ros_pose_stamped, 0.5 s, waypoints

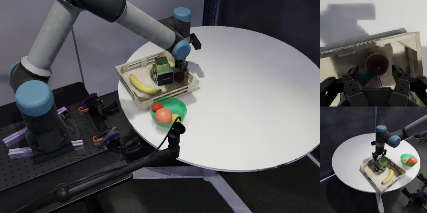R 645 143 73, -1 0 -100, -19 -98 0, 62. Camera -17 -952 1096, 32 63 -70, 89 -46 -1
pose: {position: {x: 0.6451, y: 0.1426, z: 0.0729}, orientation: {x: -0.995, y: 0.098, z: 0.003, w: 0.000}}
gripper: {position: 0.0618}

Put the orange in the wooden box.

pose: {position: {x: 0.5762, y: 0.0528, z: 0.1576}, orientation: {x: -0.998, y: -0.045, z: 0.026, w: 0.035}}
gripper: {position: 0.0848}
